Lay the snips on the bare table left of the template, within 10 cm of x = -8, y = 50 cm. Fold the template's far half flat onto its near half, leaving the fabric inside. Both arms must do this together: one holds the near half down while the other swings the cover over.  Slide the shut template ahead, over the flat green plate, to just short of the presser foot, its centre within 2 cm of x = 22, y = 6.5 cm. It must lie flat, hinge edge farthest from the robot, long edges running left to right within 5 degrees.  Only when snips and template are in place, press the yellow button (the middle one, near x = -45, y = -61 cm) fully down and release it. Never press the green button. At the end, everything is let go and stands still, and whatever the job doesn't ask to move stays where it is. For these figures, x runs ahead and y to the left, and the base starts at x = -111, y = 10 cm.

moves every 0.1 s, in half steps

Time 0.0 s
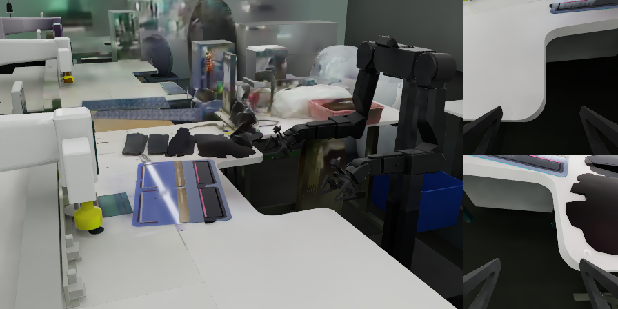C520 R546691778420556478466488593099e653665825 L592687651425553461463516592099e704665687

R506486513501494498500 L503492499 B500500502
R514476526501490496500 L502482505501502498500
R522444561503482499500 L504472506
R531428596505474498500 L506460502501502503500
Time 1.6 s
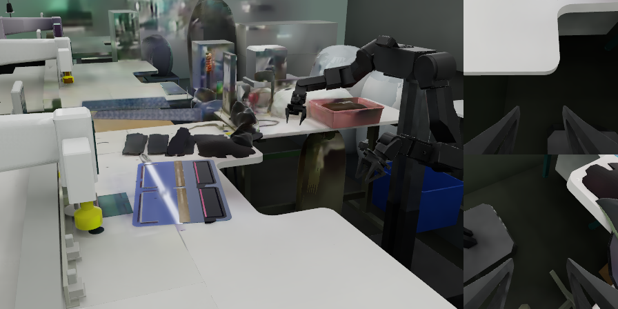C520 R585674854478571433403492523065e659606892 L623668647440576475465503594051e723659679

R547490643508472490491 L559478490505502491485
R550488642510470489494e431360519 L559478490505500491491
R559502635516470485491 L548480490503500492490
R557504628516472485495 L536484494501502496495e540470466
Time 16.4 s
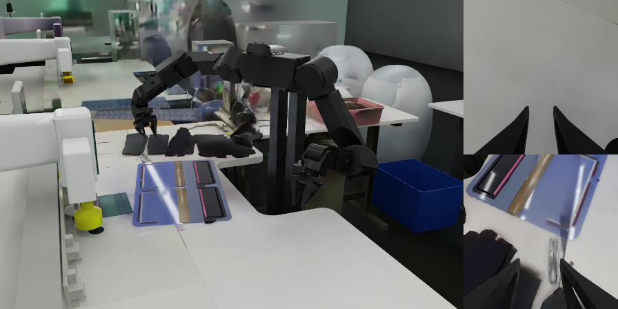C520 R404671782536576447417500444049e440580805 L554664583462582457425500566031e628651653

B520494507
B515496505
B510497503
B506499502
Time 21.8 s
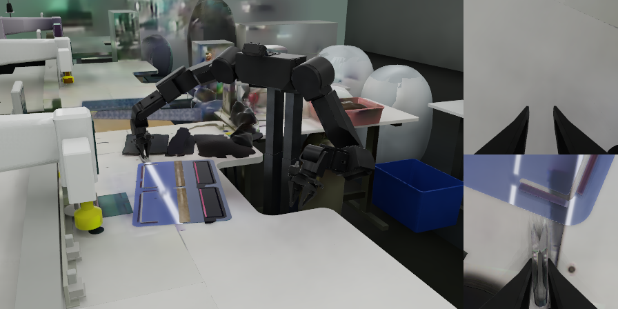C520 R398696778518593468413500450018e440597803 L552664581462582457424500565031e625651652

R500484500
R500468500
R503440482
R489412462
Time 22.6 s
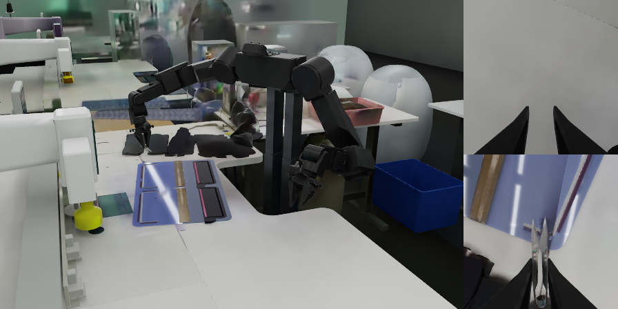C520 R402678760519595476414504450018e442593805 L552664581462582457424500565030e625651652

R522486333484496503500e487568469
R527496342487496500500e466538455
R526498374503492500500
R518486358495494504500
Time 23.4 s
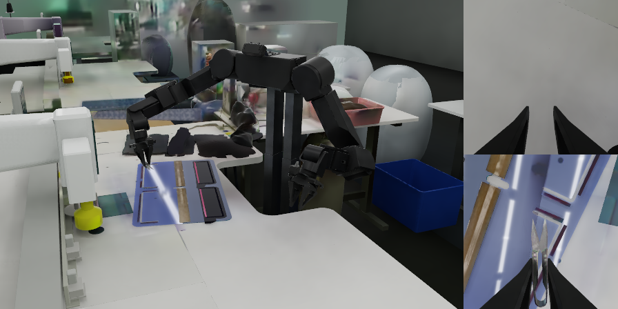C520 R413678705518595474415501447018e430612782 L552664581462582457424500565030e625651652

R552492352492494499500
R560492356492492497500
R563490359493494498500
R564488360493496498500
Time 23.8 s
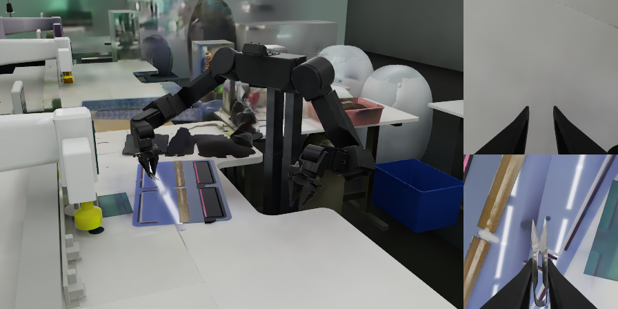C520 R424679679518595474417501445018e428624764 L552664581462582457424500565030e625651652

R575490364492494497500
R577490365493494498500
R579490371494494500500
R579490374494496500500e505520390
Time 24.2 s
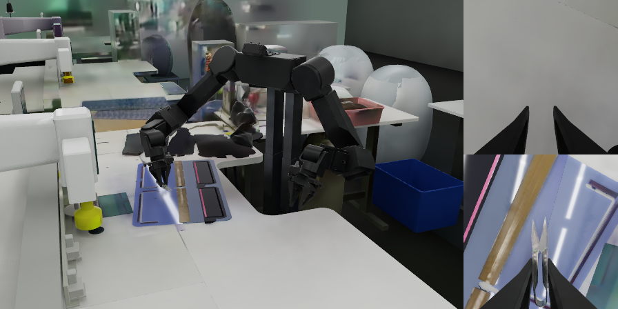C520 R440679654520594473418501442018e430633744 L552664581462582457424500565030e625651652

R583492379496496498500e507512391
R578496388
R585498387
R595500389497496497500
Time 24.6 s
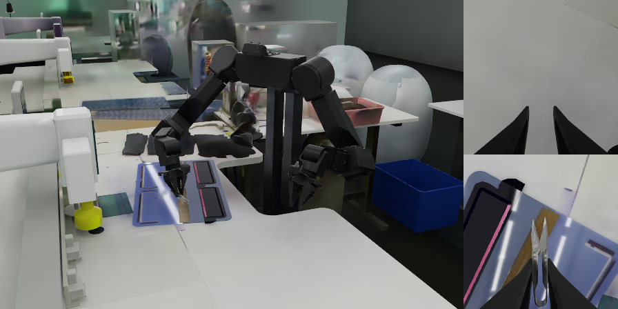C520 R455679635520594473419500441018e433637725 L552664581462582457424500565030e625651652

R590498390e531496386
R586496389e531486383
R580496391498496501500
R589500392
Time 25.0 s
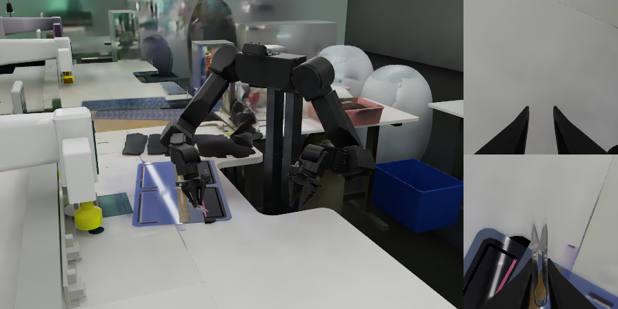C520 R475680612521594472421499438018e442636701 L552664581462582457424500565030e625651652

R583514400
R572524406502500499500
R543552431
R524572448
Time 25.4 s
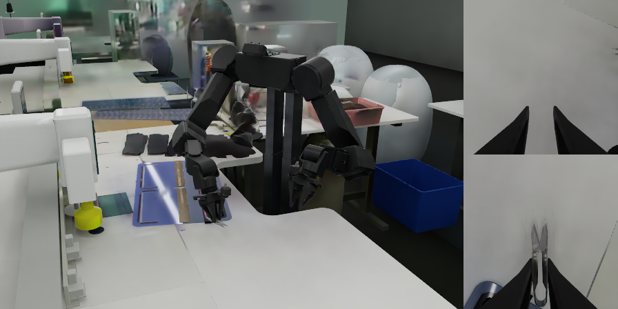C520 R490686595523593470423499436018e454633683 L552664581462582456424500565030e625651652

R502572475506504500500
R492558488506504500500
R491534489
R493522492
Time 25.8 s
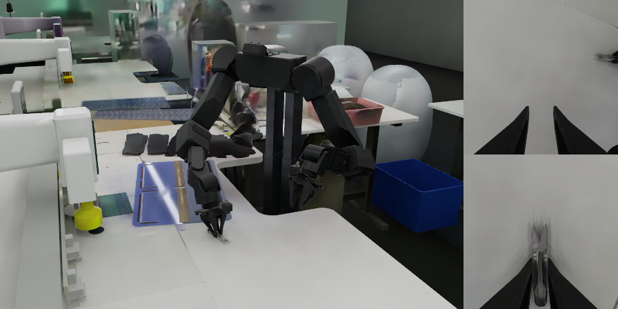C520 R491696592522593471422499437018e458632678 L552664581462582456424500565030e625651652

R496514498
R494512502e499492493
R494510502e498492494
R491512505
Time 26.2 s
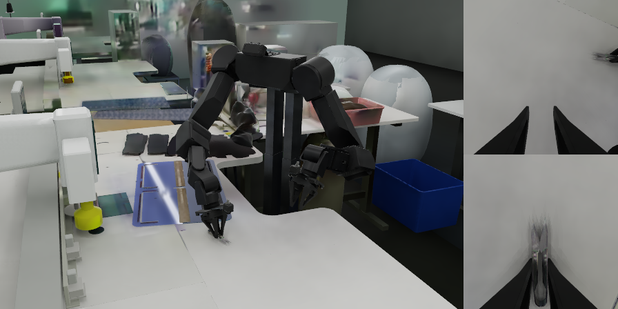C520 R492696591522593471423498436018e459630677 L552664581462582456424500565030e625651652

R490510506
R490510506
R491510505
R493508504
R494508505
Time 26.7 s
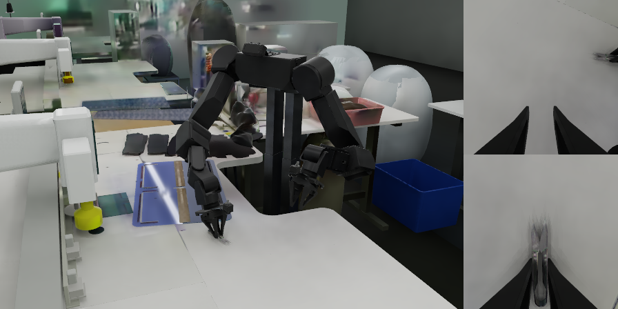C520 R491696591522593471423499436018e459630676 L552664581462582456424500565030e625651652

R494510505
R495508504
R495508504
R494508505
R494510505
R494510505
R494508505
R494508505
R495508504
R497508505503502500506
R494508505
R494506505503502500514
R495506504503502500514 Le520482480
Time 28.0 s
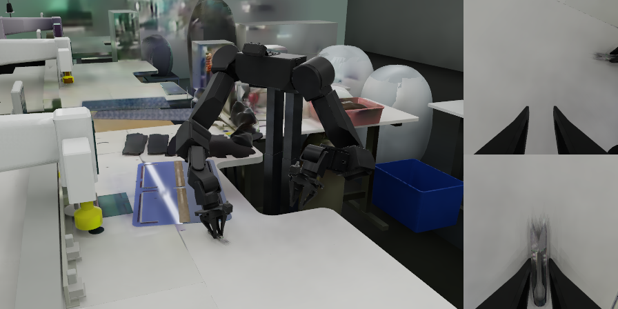C520 R491696591521593471422499437025e459630676 L552663580462581456423499564030e626651652

R498492504502502499520 Le525476476
R504478505502500499512 L501504504500504494500
R507448502497498497510 L498506507
R504424502495498497500 L495502504
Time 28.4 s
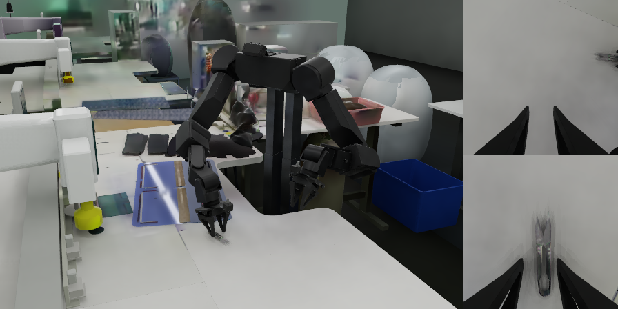C520 R491694593521595476422501438041e458630677 L553663580463582456424501565030e628648649

R484400506493500498500 L495502504e520480483
R476390512493500498500e445486531 Le524476479
R456410535492502499500e432490553 L493504522499512496500
R433432557493502504505 L480500535497518500500
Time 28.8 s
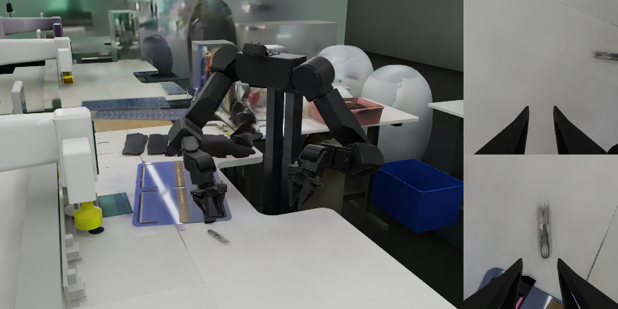C520 R485679600521595477420504440044e449630685 L551664583461582457426501568030e631646647

R422458575495504504507 L462508567500532500500
R427472578496506501505 L454510581499540498500e529472488
R438484584499504498505 L449510594497546500500e528470481
R437484583499504498500e436480586 L445512602497552497500
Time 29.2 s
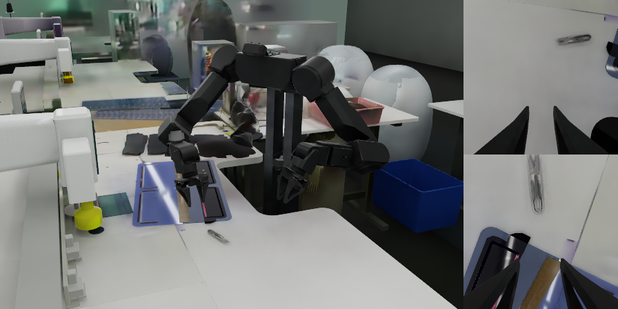C520 R470677617520596479417505444051e437631702 L541666599451581469450503587030e635643647

R428478579498506501505e434466586 L442514607499552498500
R422480585501504507500 L440510606497552500500
R429474577498504504505 L444508600497552500500
R434478577497502503500 L440508599497552500500
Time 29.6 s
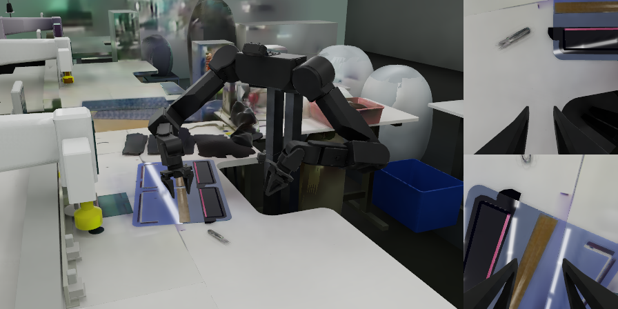C520 R455677633517597481415505448057e427626718 L530669622444582489487504599030e633643644

R432484584498504501505e453454587 L436504591496550501500
R431486588501506502500e456446587 L434504595497550503500
R425486590505504506505 L434506598497550503500
R429476577500504503500 L431506604500550503500
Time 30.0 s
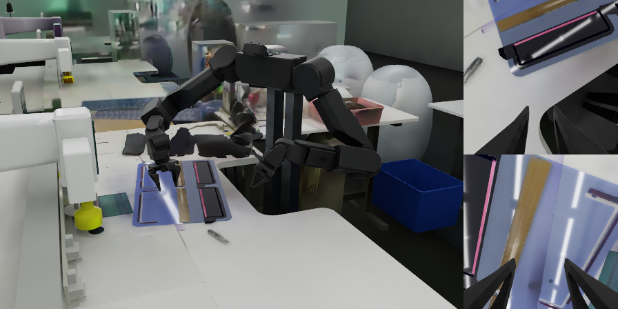C520 R441678651517597484412507453062e420618735 L519670642444583508526508596030e622648638

R432480574500506503505 L431510601500550500500
R427484578504510505500 L431514598500548500500
R432496584508512503500e485454568 L431520598500548500500
R434502585508514503500e489454562 L434524598500548497500e383520461
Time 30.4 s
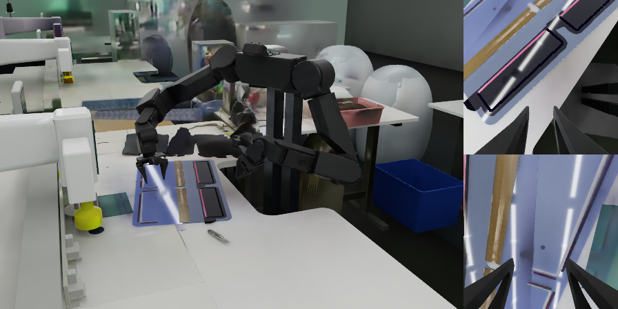C520 R428677664514598486409508459065e417612746 L508671661449582524556510582030e606654634

R431508585512518505500 L434532598499548496500e375514462
R430512578515522505500 L437540596496552495500
R439520570517524504500 L440554596500546494500
R448524568517524501500 L442564586499542493500
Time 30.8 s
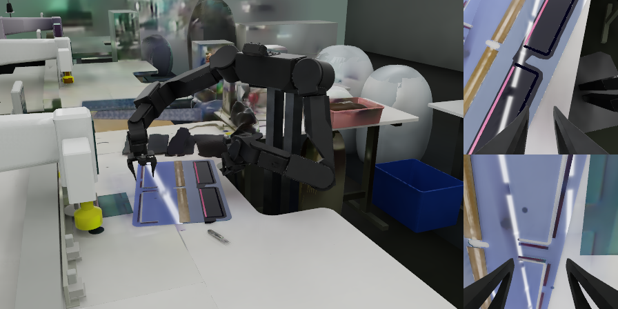C520 R415680679510599495404508473065e416606755 L497677682461583540582512555030e582658631

R459516553513518502500 L460560558498528491500e414496495
R467510541511514504500 L469546537498516494500
R486502520504506502500 L488530510498506494500
R498498507e497488503 L493516501
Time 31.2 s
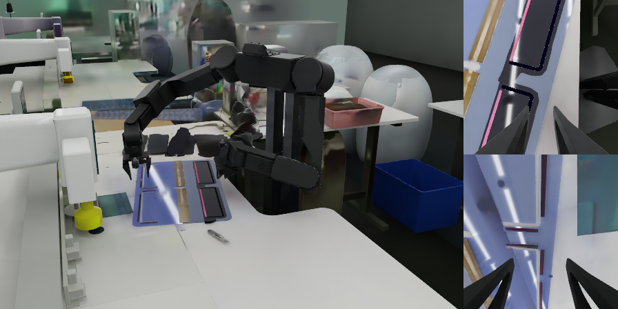C520 R409684688509600502402509484065e417606758 L491685691470585544591511541030e569658631

R503494503e497488503 L495508497
R498490501 L495506497
R493482492 L496506498
R492482491 L496506498
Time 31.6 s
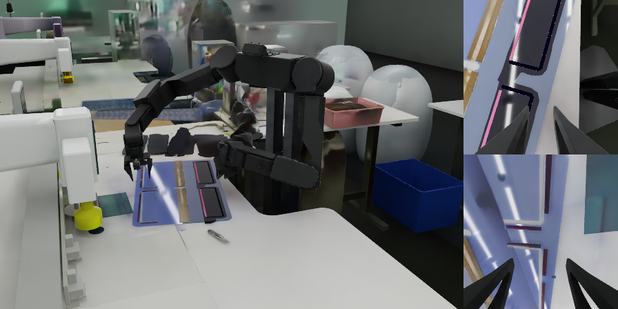C520 R409685689509599504402510484065e416605758 L491685691470585544591510541030e569658631

R495486494 L496504498
R500492494
R503496495
R503498497
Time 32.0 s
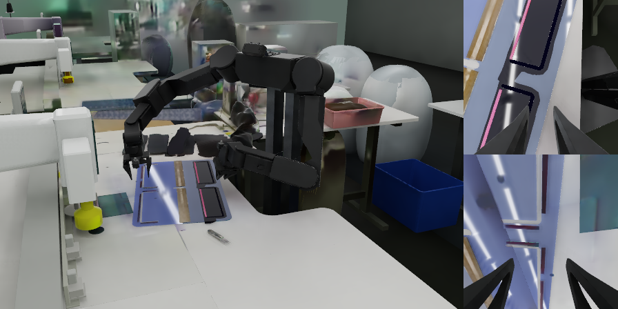C520 R409684689509600503402509484065e416604758 L490685691471585544590510542030e568658630

hold
hold
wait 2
R500514500 L500514500500502503500
R500528500 L501526502
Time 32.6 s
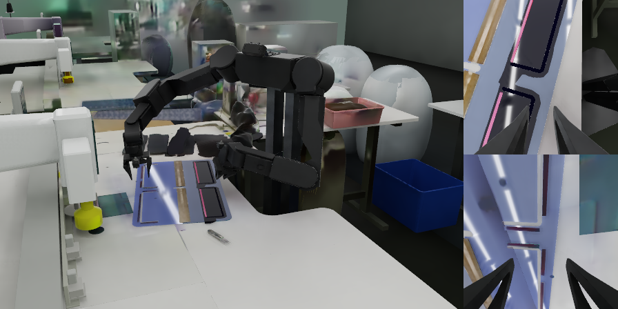C520 R409684688509600501402509483065e416604758 L490685692470584545591511541030e568658630

R498544504 L506538498
R501556507 L510540499
R509558508 L510538499
R521556503505500496500 L514538501499502496500
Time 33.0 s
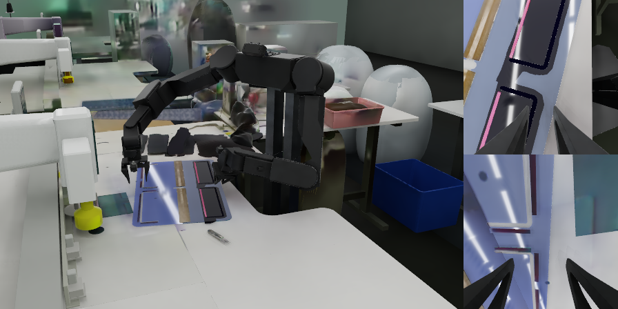C520 R406689689507600500401507485065e417606757 L488690691468584544590513541030e568658630

R516544500 L515534503
R513538502 L514530501
R511536501 L513526500
R516536500 L514528501
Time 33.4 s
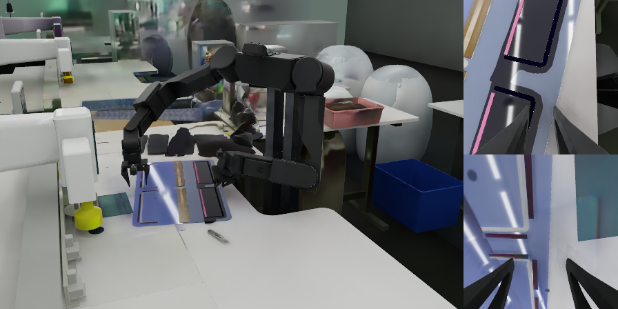C520 R406692689507600500401507486065e417607756 L488694691469584545591513540030e568658631

R518532500 L514522501
R517526501 L517520501
R514522501 L517520501
R514522501 L517520501
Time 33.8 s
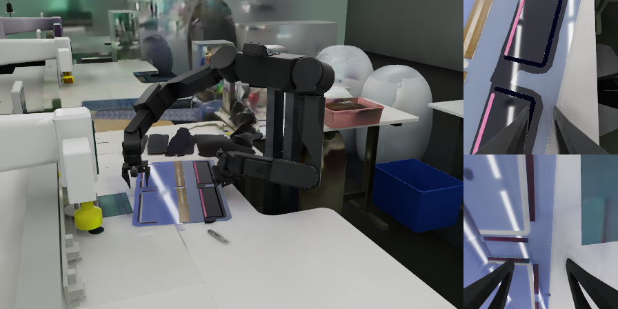C520 R407694689507600501401507485065e417608755 L488694691468583545591513540030e568658631

R513516500 L517520501
R507508499 L517520501
L514518504
L514518504
L514518504
L514518504
L514518504
L515518503
L515518503
L514518504
L514518504
L515518503
R506502500 L515516503
R508502501 L514514504
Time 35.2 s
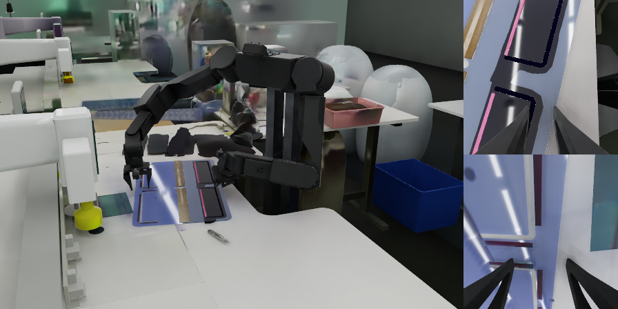C520 R408696689508600501402508485065e417609754 L488694691468583545591513540030e568658631

R513502502 L514514504
R517502504 L514514504
R518502506 L514514504
R522502507 L514514504
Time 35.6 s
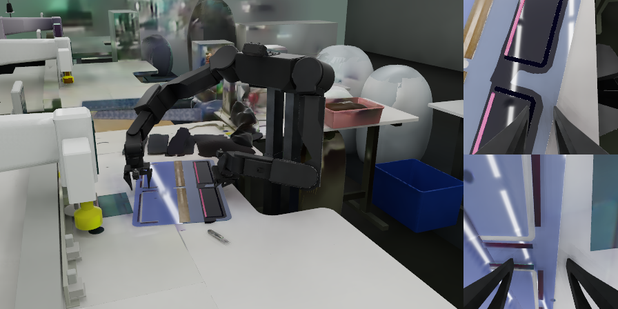C520 R408696689507600501401507487066e417610755 L488694691468584545591513540030e568658631

R525502508 L514514504
R528502511 L514514504
R526502512 L514514504
R524502513 L514514504
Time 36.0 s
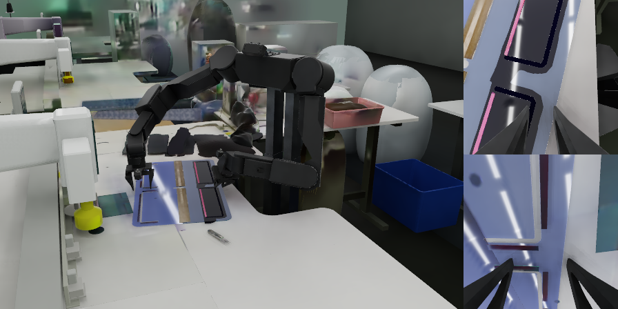C520 R410696688506600501401506487067e418610755 L488694691468584545591513540030e568658631

R524494513502494496500 L514514504
R526486512502494496500 L514514504
R525476508499494496500 L514514504
R527466504498494494500 L513514502
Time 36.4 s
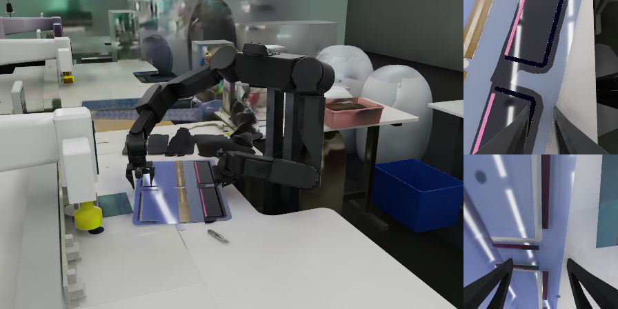C520 R411694689506600502401506487067e418609756 L489694691469584545591513539030e569658631

R531454502498494494500 L511514501
R530446501496494495500 L511514501
R534434497493494495500 L510514499
R537428497492494496500 L508514501
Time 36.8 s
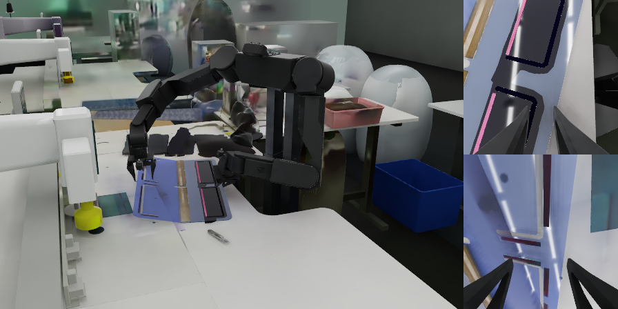C520 R413685690506600502401506488067e417605761 L489694691469583545591513539030e569658631

R544426499488494495500 L510514499
R551424501482494494500 L510514499
R561426504482492494500 L510514499
R566430507482494494500 L508514501
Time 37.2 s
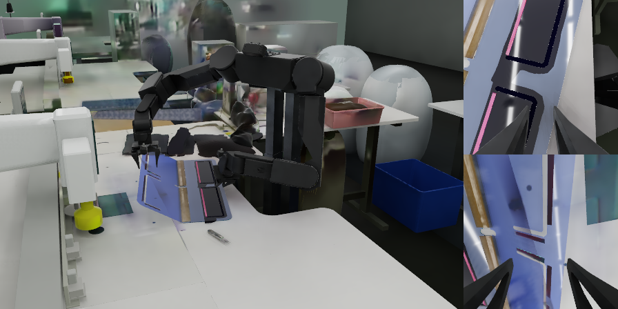C520 R418672690507599492401506488067e418598768 L489694691469583545591513539030e569658631

R565442508484494493500 L508514501
R563454509486492493500 L510514499
R546476508493494495500 L510514499
R533490508499494496500 L510514499
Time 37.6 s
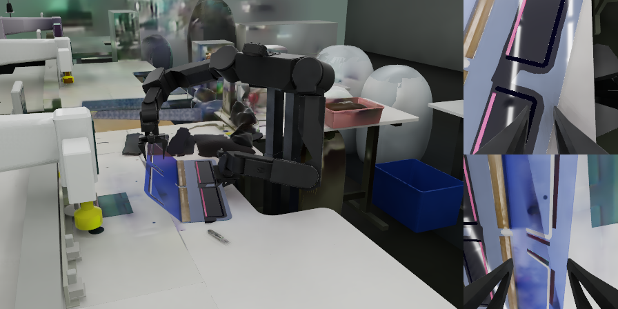C520 R425665690509598484401506486067e419594773 L489694691469583545591513539030e569658631

R519496510 L510514499
R512496508 L510514499
R512496508 L508514501
R512496508 L508514501
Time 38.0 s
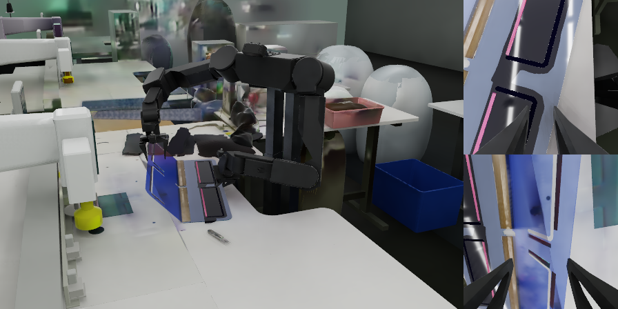C520 R426665690510598484401507485067e419594773 L489694691469583545591513539030e569658631

R511498507 L510514499
R507500505 L510516499
R500500506 L510514499
R495500504 L510514499
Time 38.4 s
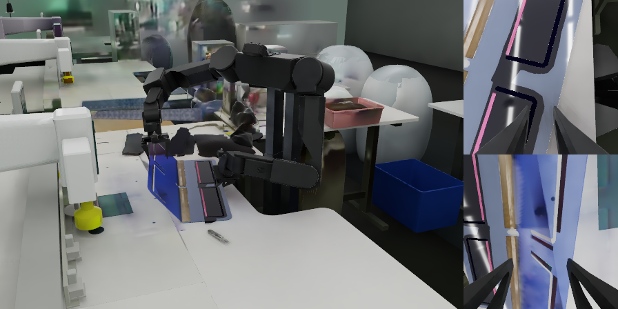C520 R428665690511598484402509484067e419594773 L489694691469583545591513539030e569658631

R495500504 L510514499
R494500502 L510514499
R494500502 L510514499
R496498501 L508514501
R496500501 L508514501
L510514499
L510514499
L510514499
R512488498493502501489 L510514499
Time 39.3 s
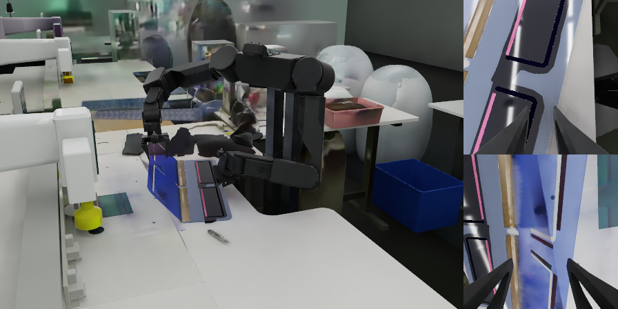C520 R428664691511598484402508485064e419594774 L489694691469583545591513539030e569658631

R526476496488504502489 L510514499
R557466502483500504474 L508514501
R578462499475498508480 L508514501
R592464509473492515474 L510514499
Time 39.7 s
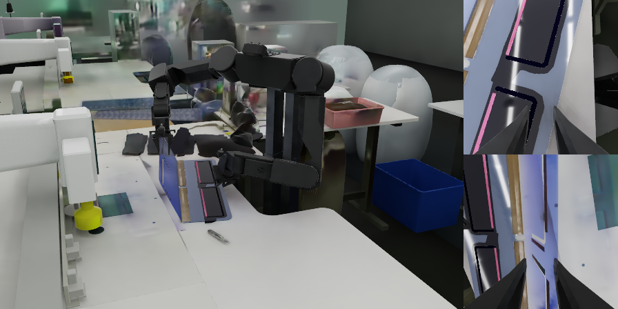C520 R436659691504595471401500489031e421590779 L489694691469583545591513539030e569658631

R597468512473490520486 L510514499
R600480515475490524490 L513496494
R606492517477490525500 L517478489
R611508519488490523500 L536448456
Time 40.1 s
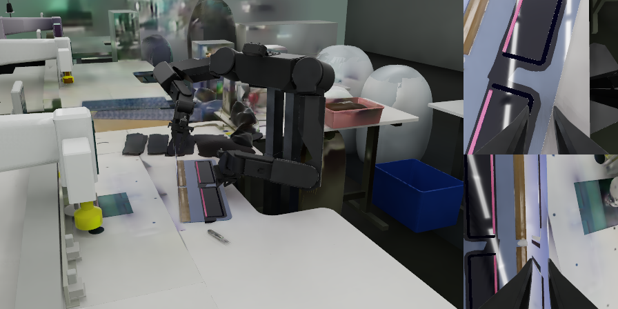C520 R448656696480588456405472489018e423593782 L492692691473585546591508540030e571657629

R615518518497492521500 L550424426
R619528501495494512507 L562416384495490507500
R613536506497496505507 L562408370495482510500
R592542508498498510511 L575418367494470508500
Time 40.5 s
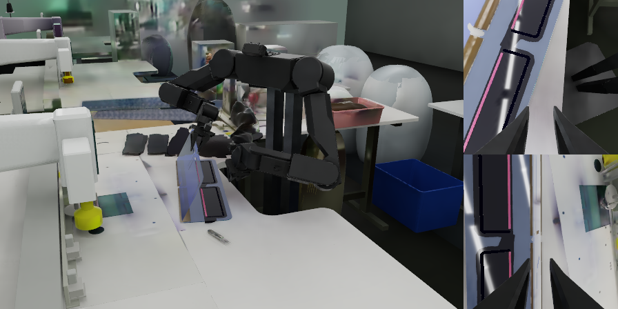C520 R465660699466582454411456488025e429616777 L504679672469584544588507547030e587648618

R582550509499500511507e575616501 L579428368495460507500
R570564508501500510511e583602511 L578438383497458505500
R562572510501502510508 L580452400497460503500
R542572509500504516512 L558460432498470504500
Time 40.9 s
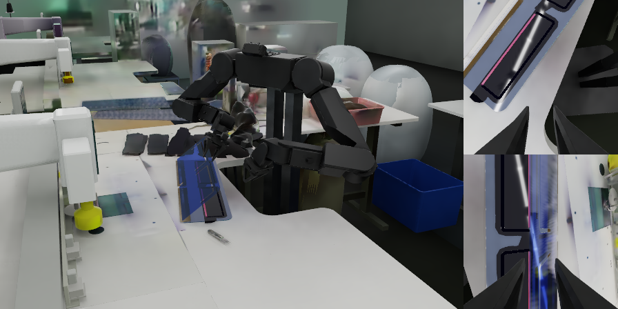C520 R478670702458578453416447488039e443633780 L518669648457585531570509571030e611636611

R540578510503504513508 L542470451497480503500
R536576508504504507506e568544521 L521480482498492501500
R528568505e562532523 L510486497
R515558503 L504490502
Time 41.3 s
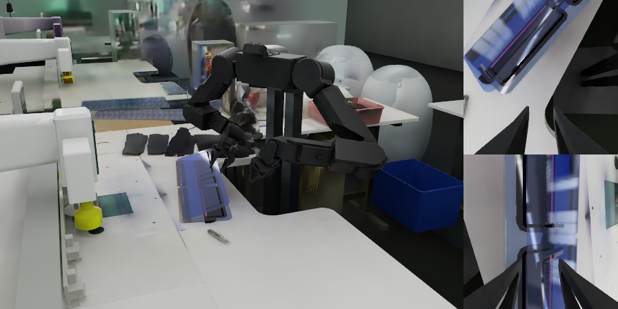C520 R485683705455577455418445487046e453640783 L521667644455585528565510575030e618631612

R509552495 L504490502
R505540496 L504490502
R506534500e530512514 L504490502
R503518497e524508513 L506494500
